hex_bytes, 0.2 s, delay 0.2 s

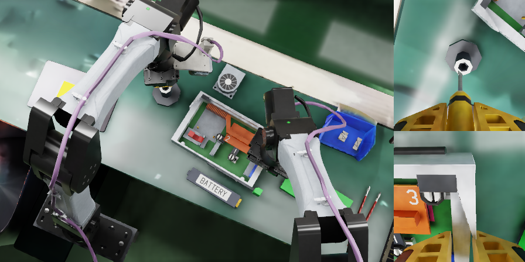R 148 1032 185, -8 100 0, 86 7 -51, 14. L -69 930 350, 0 100 3, 6 3 -100, 19. Camera 1064, 0 97 24, 100 0 0

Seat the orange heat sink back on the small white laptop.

82782A7FA8118057ECEA9800800800800800800F23
